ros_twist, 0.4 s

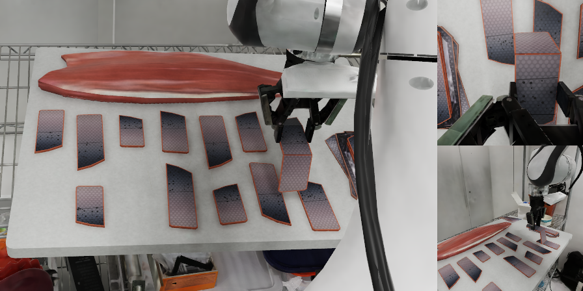R 607 -116 134, 0 -4 -100, 2 100 -4, 48. Camera -126 180 744, 74 -18 -64, -13 -98 13

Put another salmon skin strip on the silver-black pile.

twist: {linear: {x: 0.001, y: -0.125, z: 0.004}, angular: {x: 0.00, y: 0.00, z: 0.00}}
gripper: {position: 0.007}
